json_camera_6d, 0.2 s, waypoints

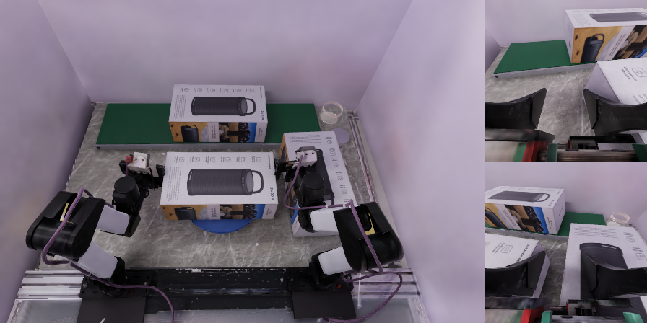R 156 -9 997, -19 -80 57, 98 -13 13, 83. L -307 16 1001, 11 -76 64, 99 12 -4, 83. Camera 956, 5 -55 -83
{"right": {"position": [0.156, -0.009, 0.997], "rotation": [0.034, -0.584, -0.811, 0.982, -0.131, 0.135], "gripper": 0.083}, "left": {"position": [-0.307, 0.016, 1.001], "rotation": [0.046, -0.643, -0.764, 0.992, 0.116, -0.039], "gripper": 0.083}}

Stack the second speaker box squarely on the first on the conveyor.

{"right": {"position": [0.129, -0.011, 0.981], "rotation": [0.060, -0.574, -0.817, 0.968, -0.166, 0.188], "gripper": 0.085}, "left": {"position": [-0.276, 0.010, 0.986], "rotation": [0.024, -0.627, -0.778, 0.983, 0.157, -0.097], "gripper": 0.085}}
